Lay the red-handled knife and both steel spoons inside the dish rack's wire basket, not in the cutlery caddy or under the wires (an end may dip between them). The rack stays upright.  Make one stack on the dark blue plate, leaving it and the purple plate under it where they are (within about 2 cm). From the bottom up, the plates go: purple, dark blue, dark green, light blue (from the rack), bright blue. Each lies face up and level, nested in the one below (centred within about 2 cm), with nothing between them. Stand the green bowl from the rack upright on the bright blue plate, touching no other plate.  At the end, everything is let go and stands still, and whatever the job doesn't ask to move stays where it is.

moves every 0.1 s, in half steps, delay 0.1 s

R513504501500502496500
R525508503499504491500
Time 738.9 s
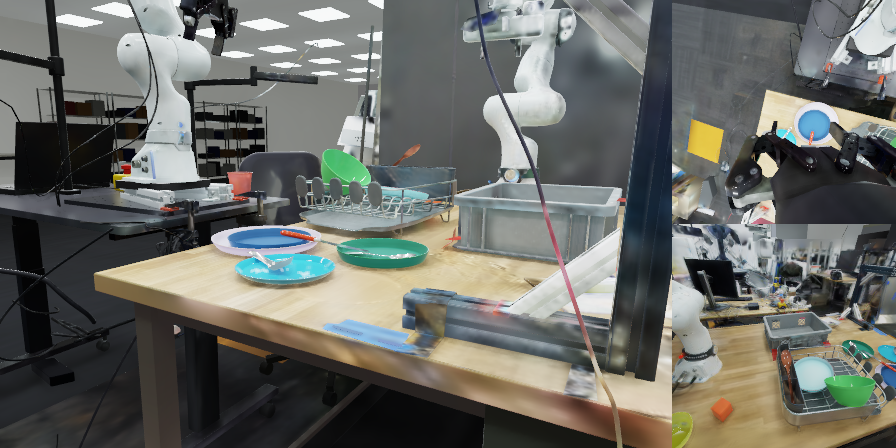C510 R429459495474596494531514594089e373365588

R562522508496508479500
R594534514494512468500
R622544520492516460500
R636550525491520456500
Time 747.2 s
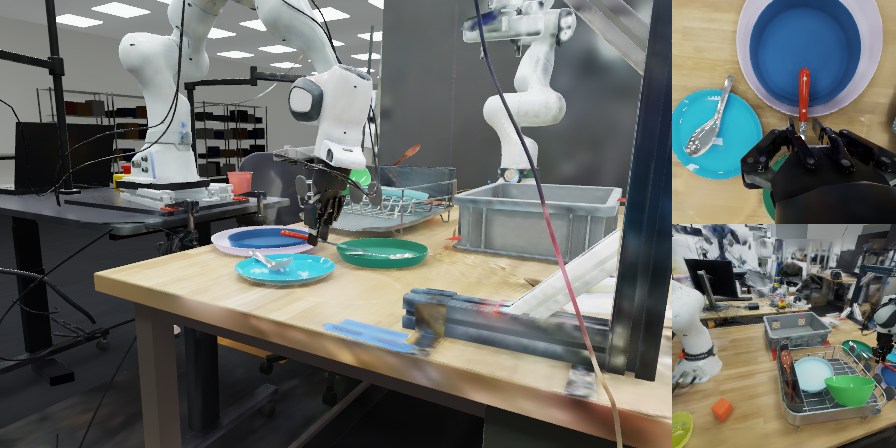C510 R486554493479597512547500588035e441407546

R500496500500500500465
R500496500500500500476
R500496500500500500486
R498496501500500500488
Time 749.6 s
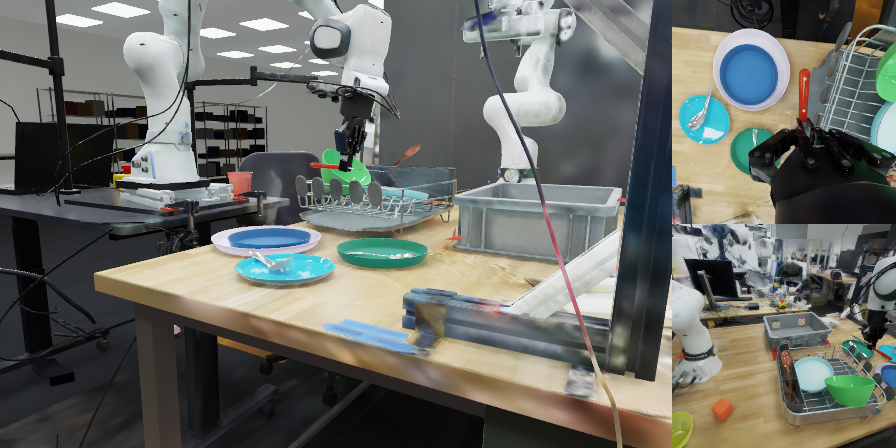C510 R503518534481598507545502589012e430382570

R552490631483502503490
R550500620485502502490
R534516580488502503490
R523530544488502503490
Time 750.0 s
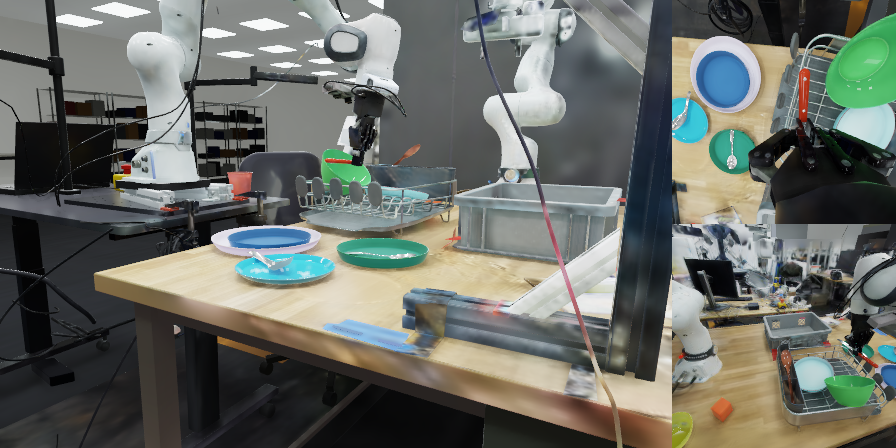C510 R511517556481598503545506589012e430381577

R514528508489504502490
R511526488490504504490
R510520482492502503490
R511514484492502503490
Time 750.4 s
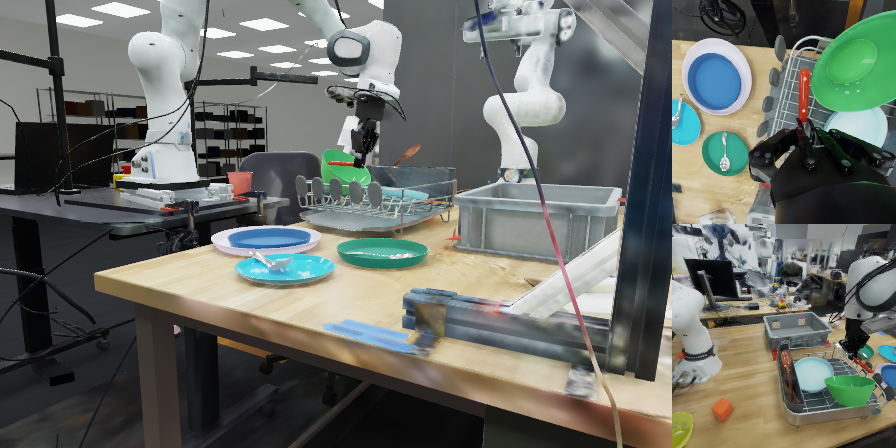C510 R511519559480598502545507589012e432382578

R513510483491502501490
R513510483491502501490
R512510485494502502490
R511508491
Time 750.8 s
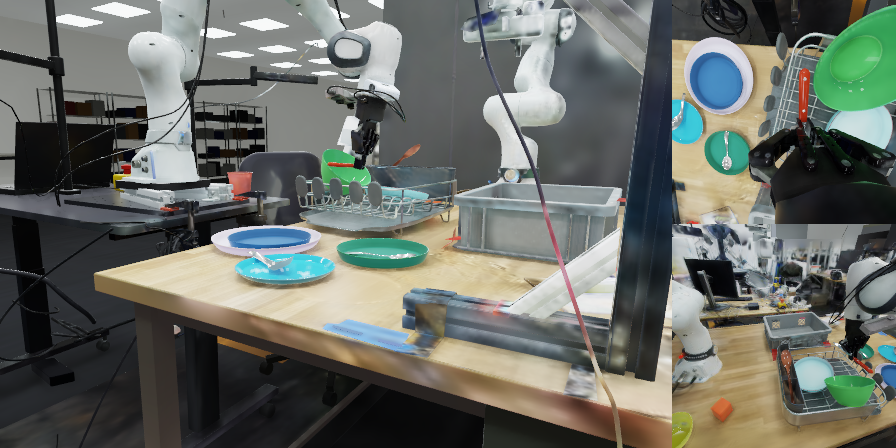C510 R512520558480598500546509589012e432383578

R508506495
R505502497
hold
R497496499
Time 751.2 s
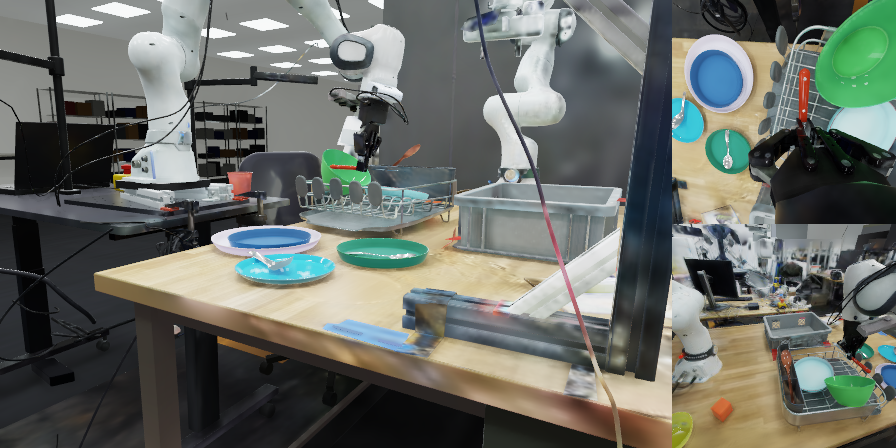C510 R513521557480598499546510588012e434384578

R496496500
R496496500
R494496502
R494496502
R494496502
R494496502
R494496502
R496496500
R497496502
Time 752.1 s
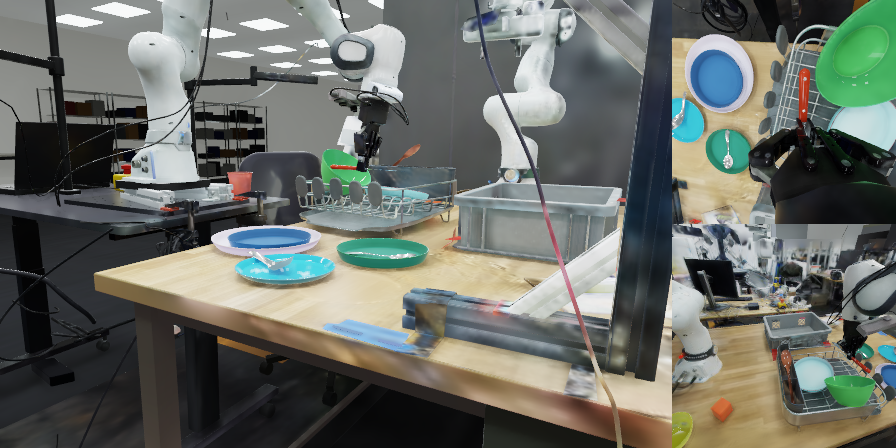C510 R513521557479598499546510588012e434384578

R498496501
R498496501
R500510500
R502524499
R502556496498502501490
R504586495
R507608493496504500490
R515616493496504498490
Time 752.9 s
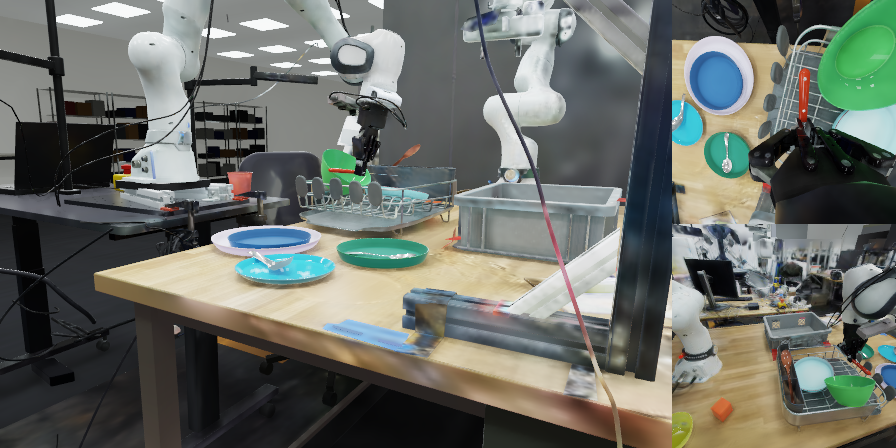C510 R511527557477597499546511588012e437387578

R519606493
R522592493
R523572495
R523556495
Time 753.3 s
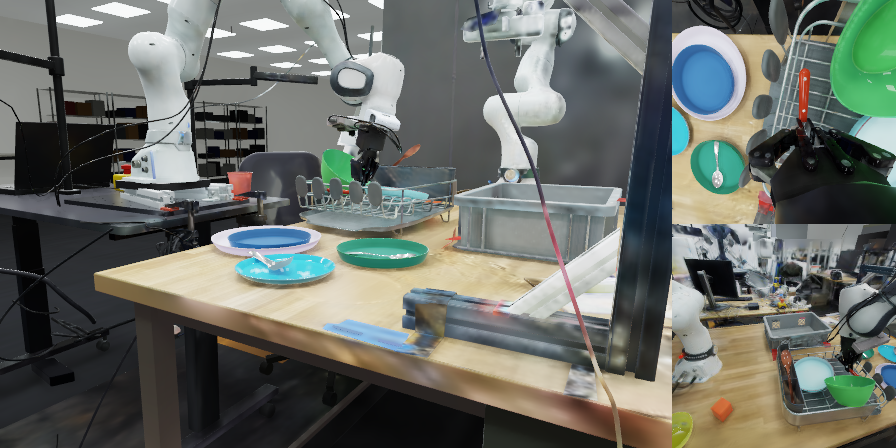C510 R511539556477597499547512588012e442392577

R521540496
R521528496
R519522497
R519520497
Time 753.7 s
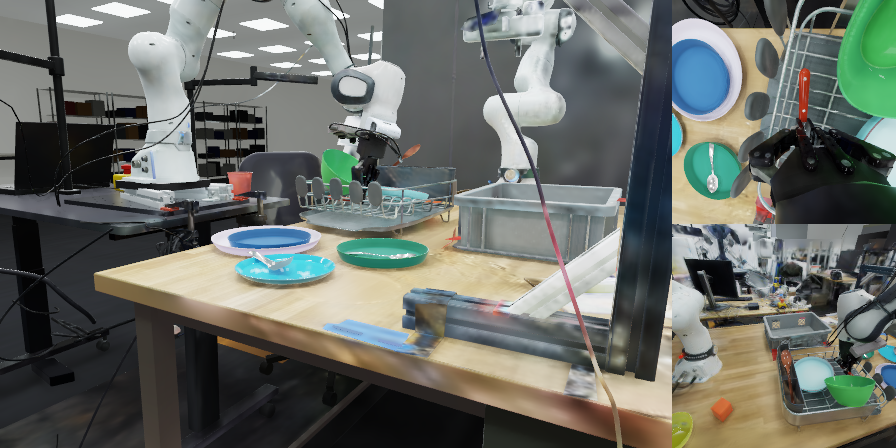C510 R511542556477597499546512588012e444395576

R518520498498502497514
R515520498498502497511
R513520499498502497511
R509516499
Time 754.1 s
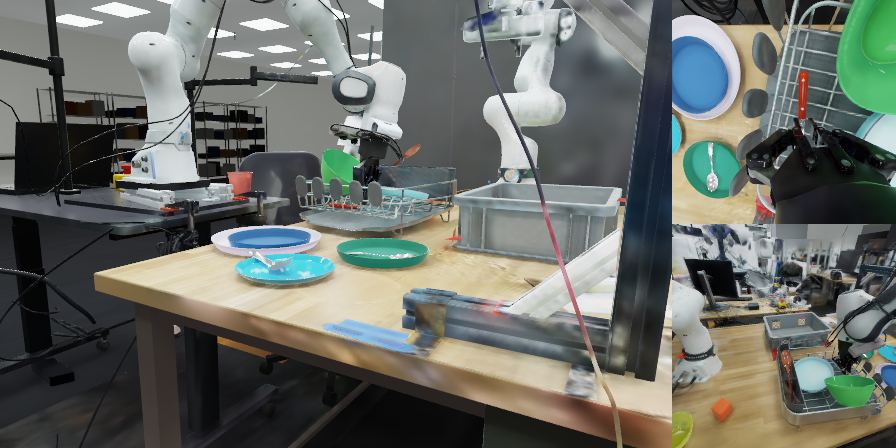C510 R513543556478598498547512587024e445395576

R504508500
hold
hold
R501494502
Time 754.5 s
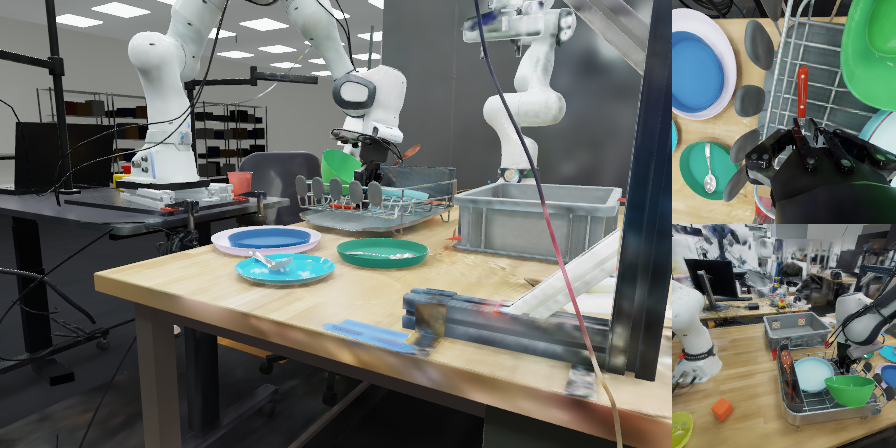C510 R514545556479598498548512587023e446397576

R498496501
R497496502
R496496500
R496496500
R496496500
R496496500
R496496500
R496496500
R496496500
R496496500
R496496500
R496496500
R496498500
R496498500
hold
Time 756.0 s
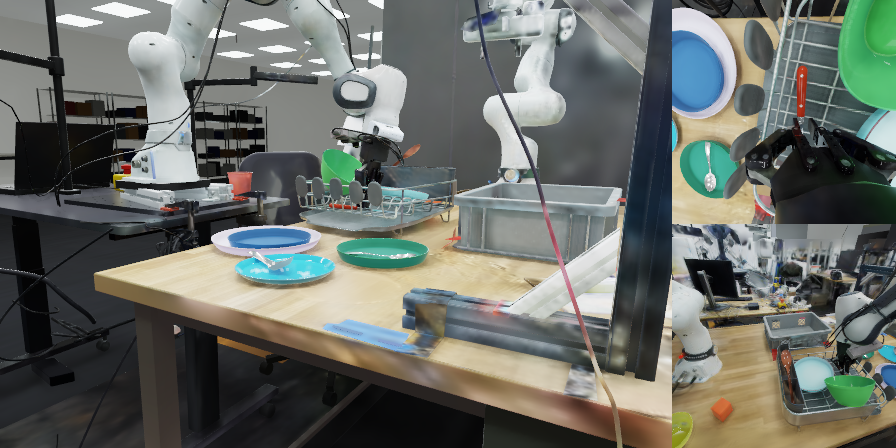C510 R514544556479598498548512587023e446397576

hold
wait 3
R500482500
R500466500
R500420496
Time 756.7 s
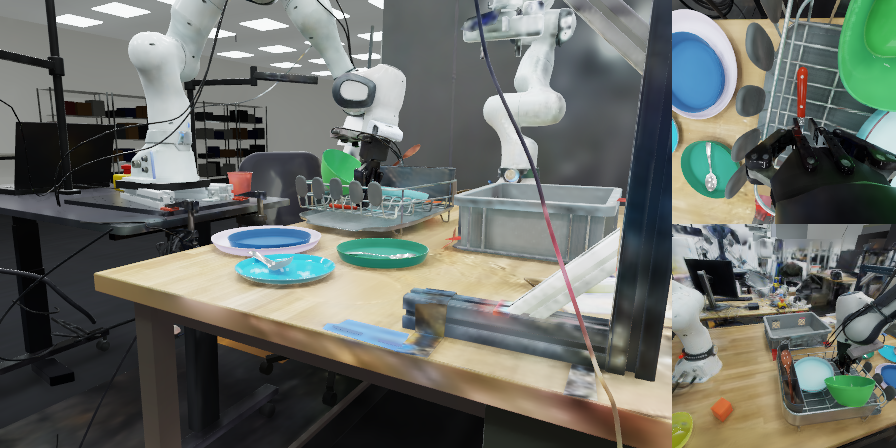C510 R514543556479598498548512587023e444395577

R498380494
R499354465501500497500
R498346437501500494500
R497378391504498491511
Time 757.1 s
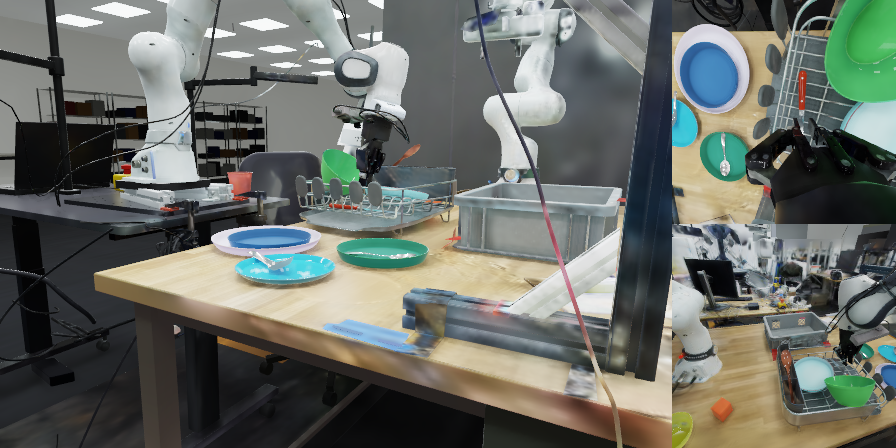C510 R515525552479598497549513586023e438388576

R496418356504496488511
R496464330506496487509
R502498319506496487500
R515514318505496485500
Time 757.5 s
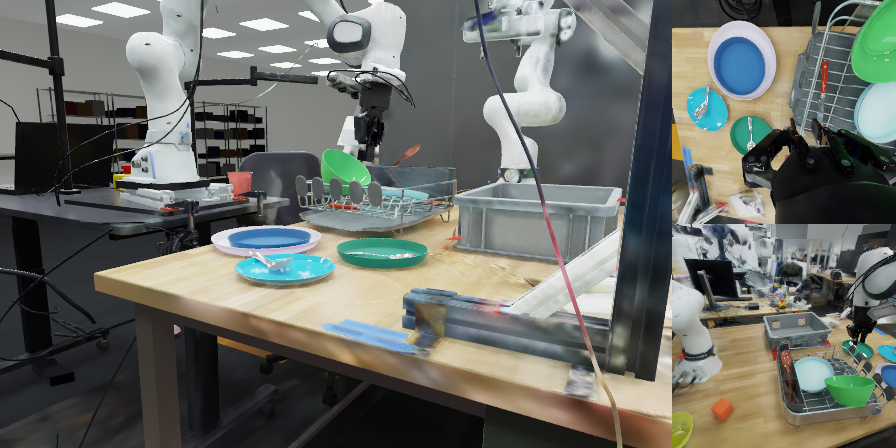C510 R512513528484599497550510586035e431383571

R530522320505496482500
R542534320506496480500
R548542318506494480500
R548574330506494480500
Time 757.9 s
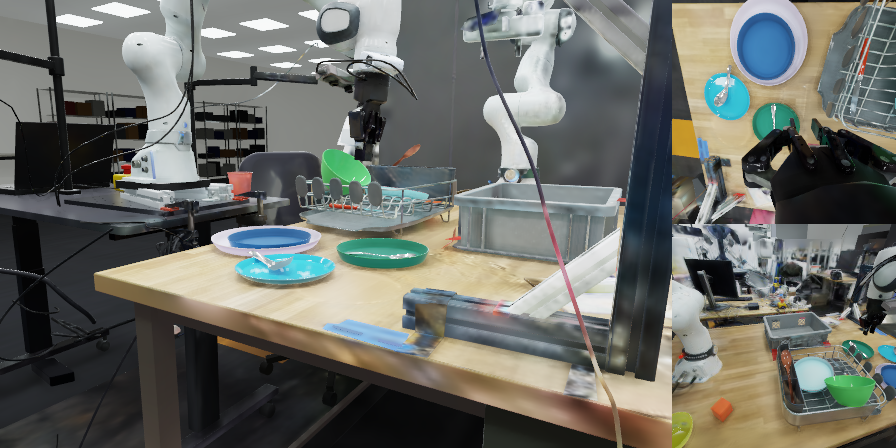C510 R511513501491600498550507586035e432388561

R549604341506496480500
R548642382505496482500
R547666418505496485500
R548652456504496488500
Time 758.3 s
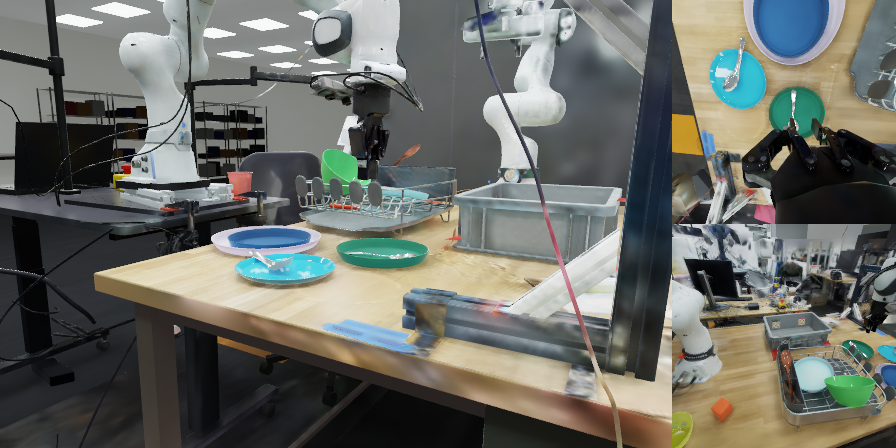C510 R511526481495600498550504587035e437398551

R547626477504496491500
R545578488504496491500
R541542490502498489500
R536520489504498488500
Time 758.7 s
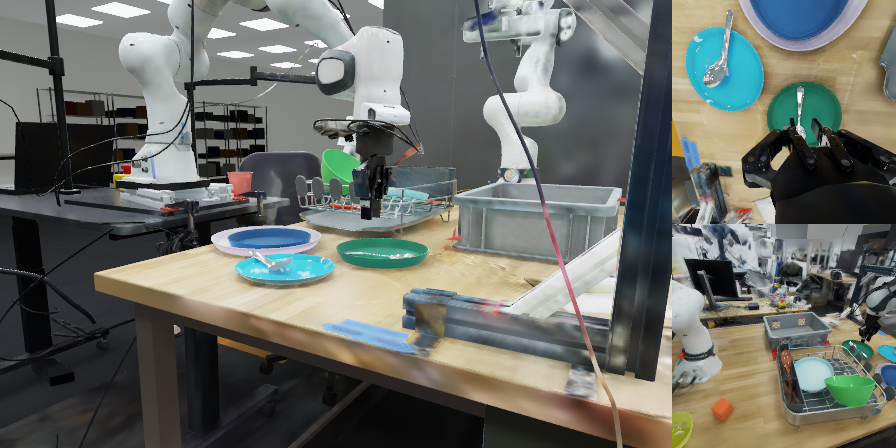C510 R513540480495600498549504587035e442408546

R531512490504498488500
R526514493505498490500
R523516495504498491500
R517518494503498493500
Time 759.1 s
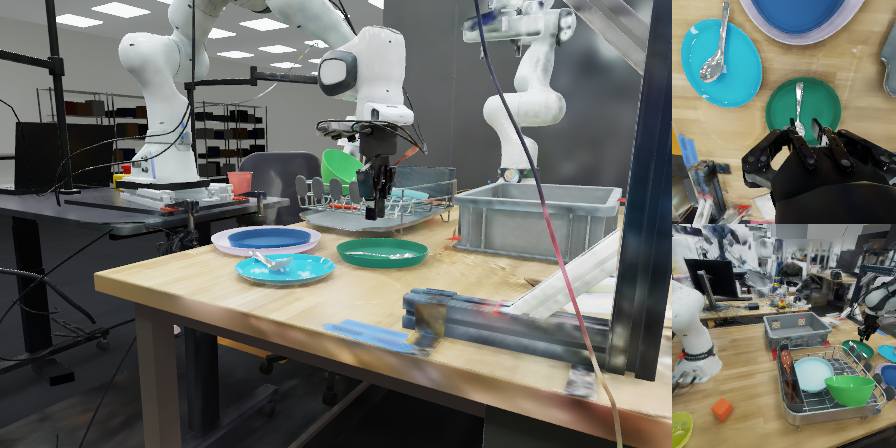C510 R515539480498600499549502587035e442410545

R513516494
R510512496
R506506498
hold
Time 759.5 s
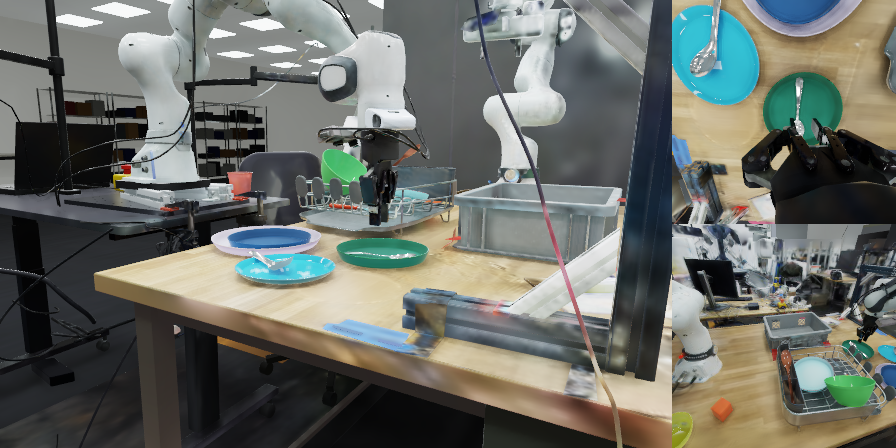C510 R517542479500600500548500588035e442411544

R501496502
R498494501
R497496502
R497496502
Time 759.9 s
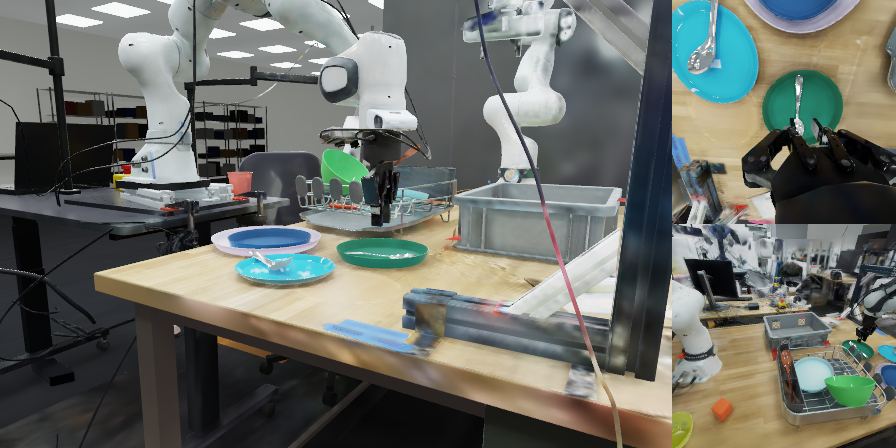C510 R518542479500600500548500588035e443413544

R495496503
R495498503
R495496503
R495498503
R495498503
R498510501
R501524502
R503546501
R506566498
R510576496
R515578493
R518568491
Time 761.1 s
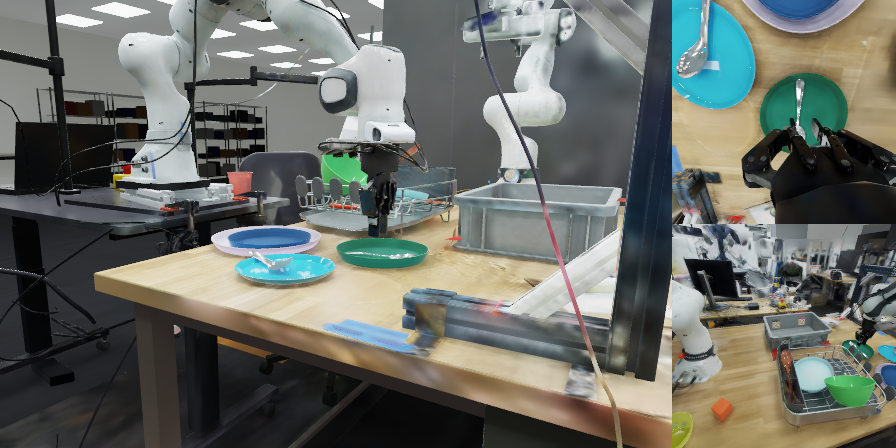C510 R516550480498600501548500588035e444416543

R519556488
R519544488
R517538489
R515528490
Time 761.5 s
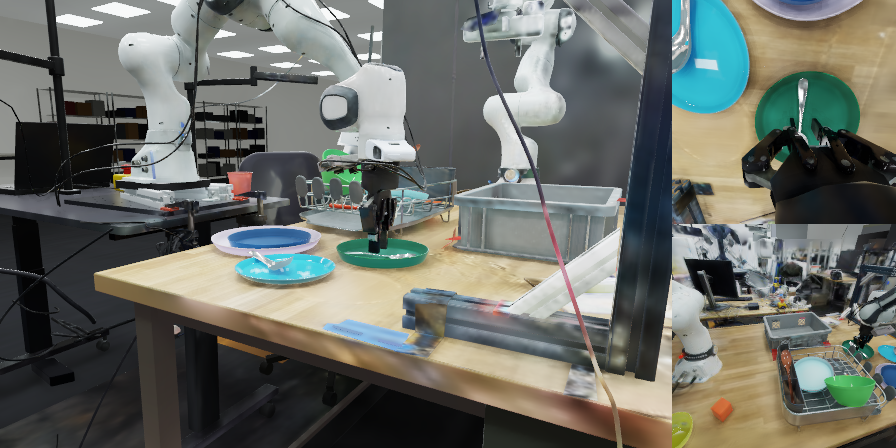C510 R517556480498600500548501588035e445421542

R516520492
R515514493
R515510493
R512510493
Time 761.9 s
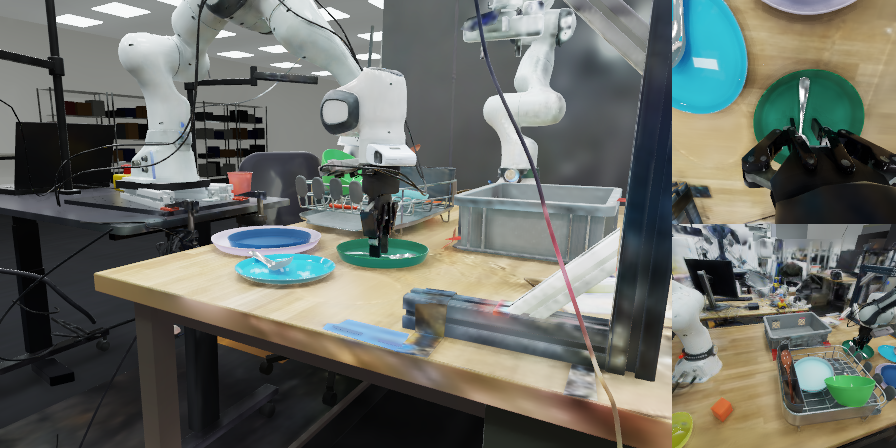C510 R517557479498600500547501588035e446423542

R512512493
R510512494
R507510496
R505506497
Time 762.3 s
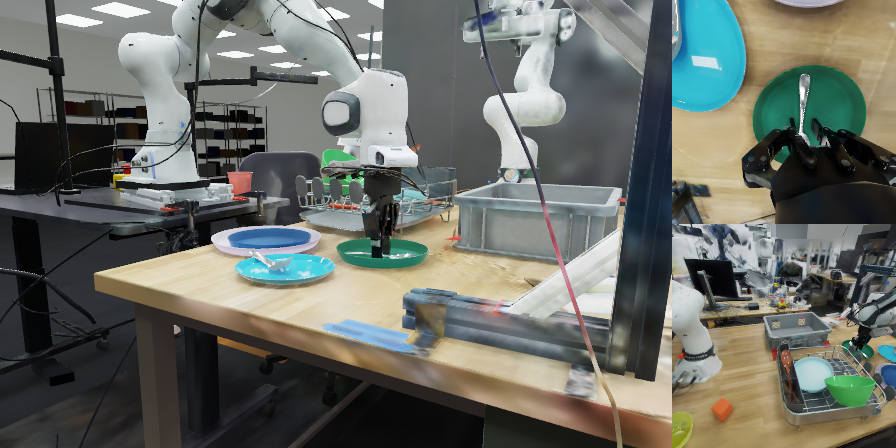C510 R518559479499600500548501588035e446424542

hold
hold
hold
hold
